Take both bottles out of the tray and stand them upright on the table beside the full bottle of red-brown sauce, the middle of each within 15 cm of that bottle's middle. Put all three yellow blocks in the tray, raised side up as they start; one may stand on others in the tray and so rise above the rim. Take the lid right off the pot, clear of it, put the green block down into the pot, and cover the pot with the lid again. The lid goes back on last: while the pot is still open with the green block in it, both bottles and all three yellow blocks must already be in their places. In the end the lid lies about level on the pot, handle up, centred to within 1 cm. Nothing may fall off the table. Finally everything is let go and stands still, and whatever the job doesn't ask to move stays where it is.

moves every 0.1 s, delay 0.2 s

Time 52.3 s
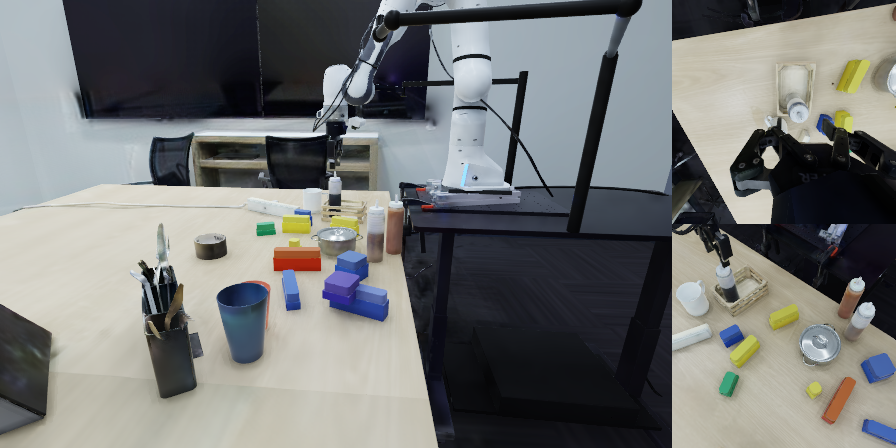C518 R500559596500600500476500403072e579410581

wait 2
R498511500
R497521500
R496536500
R494549500
R494552500
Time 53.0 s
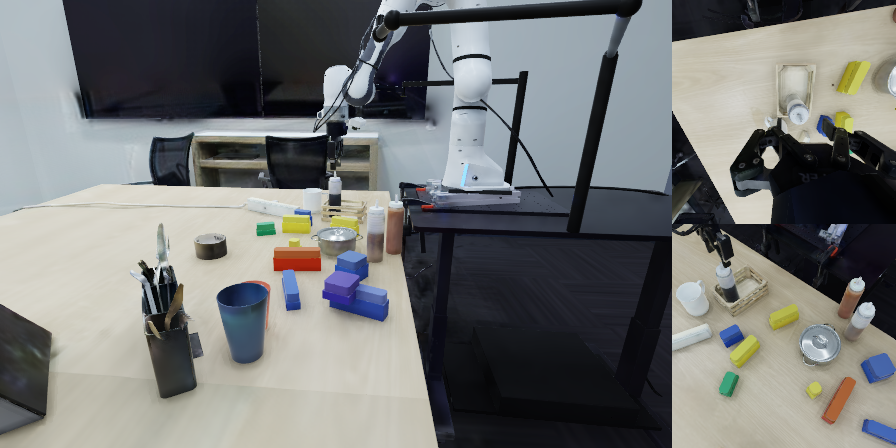C518 R501560596501600500476500403072e578410581

R494549501
R493537503
R491525504
R490515505
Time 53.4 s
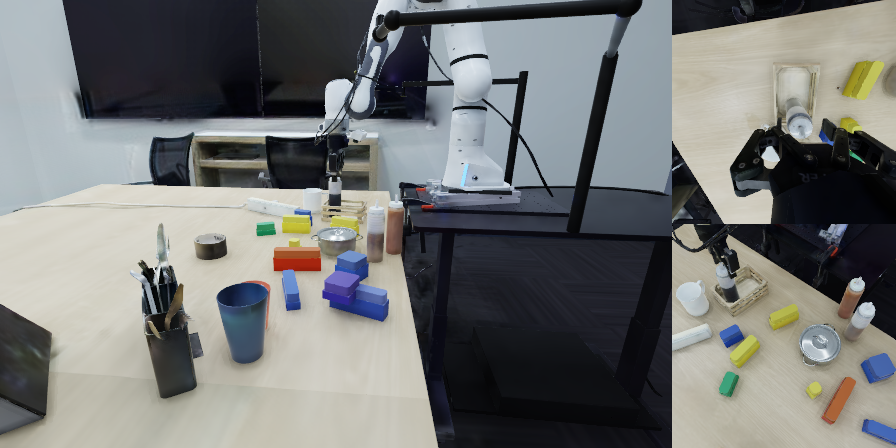C518 R502573594501600499476500403072e570415584

R490510505
R491508504
R492508504
R494508503501500501460
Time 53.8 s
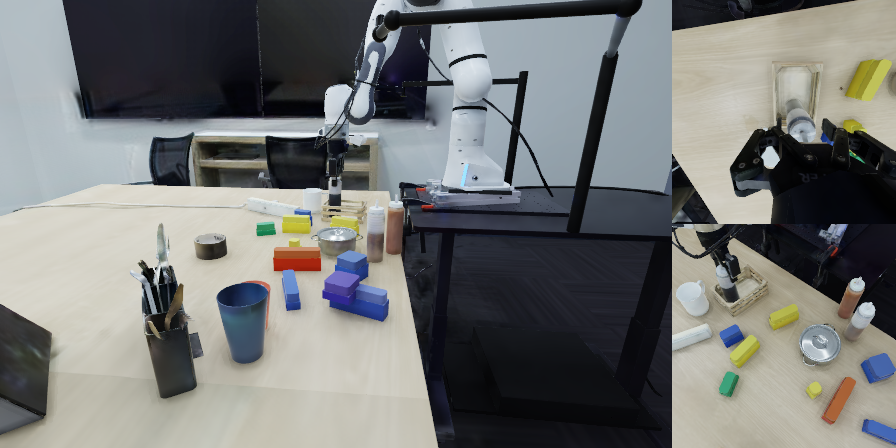C518 R501575595501600499476500403072e567417584

R497507502500500501460
R499505501500500500460
R500502500500500500460
R500499500500500500460
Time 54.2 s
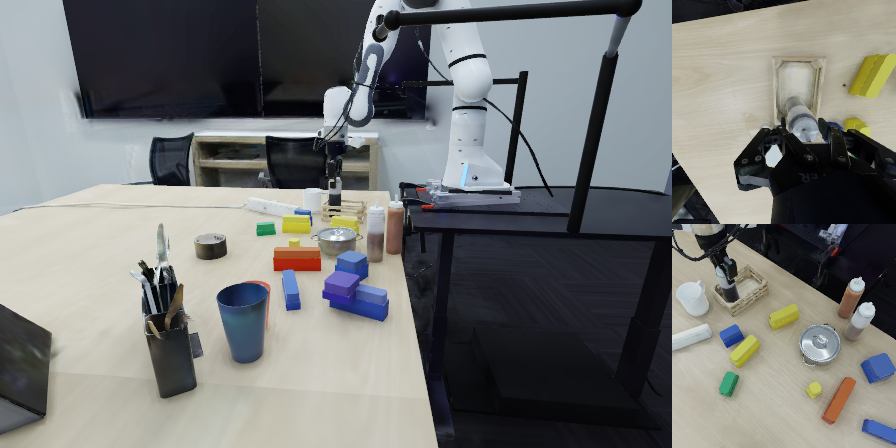C518 R500577595500600500476500403055e565418585

R501499500500500500460
R501499500500500500460
R502499500500500500460
hold
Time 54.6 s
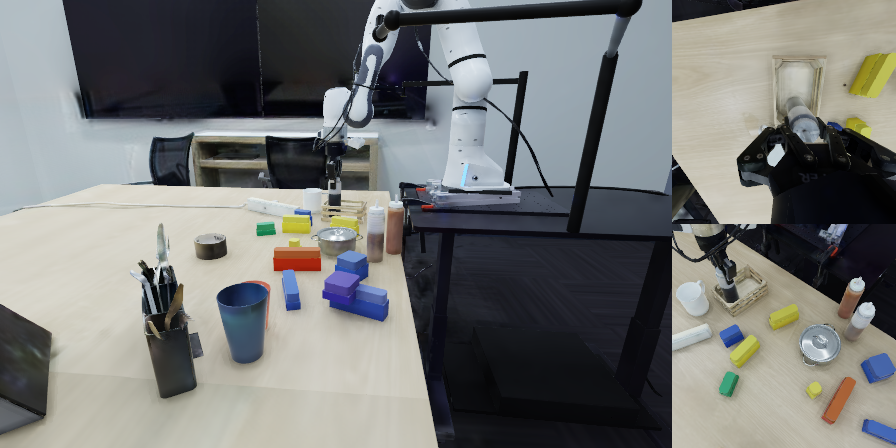C518 R500577595500600500476500403049e565418585

hold
hold
hold
hold
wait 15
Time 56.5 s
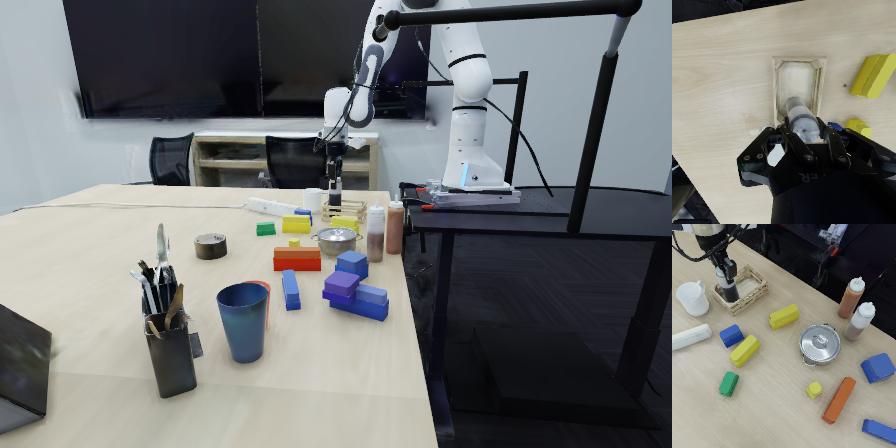C518 R501577595500600500476500403049e566417584

hold
R502489499
R506478498
R507454498
R507433498
R508425489
R511426480
R521447460
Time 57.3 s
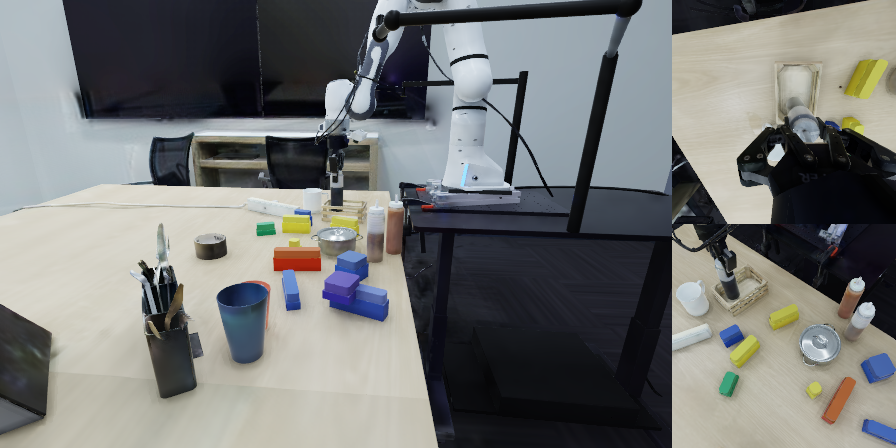C518 R502568595500600501476501403049e573413582

R529467443
R536484428
R539492421
R540493420
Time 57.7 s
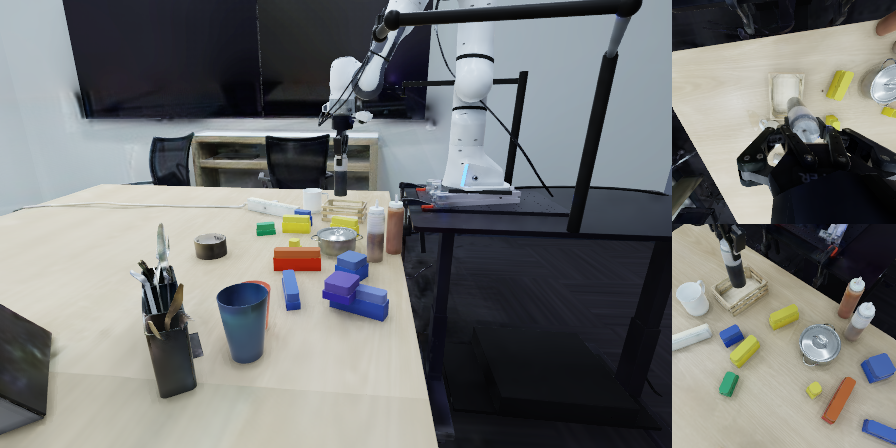C518 R508553582500600501477501403049e590406575

R538492421
R536491423499502502490
R535490423499502503490
R533492424499502503490
